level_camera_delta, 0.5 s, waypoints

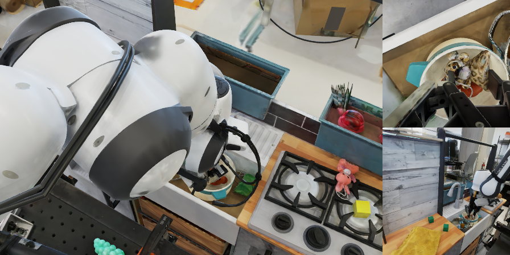R 29 967 511, -2 100 2, -60 -3 80, 46. Camera 949, 0 83 55, 100 0 0

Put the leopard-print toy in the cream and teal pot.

R511500504500498496463
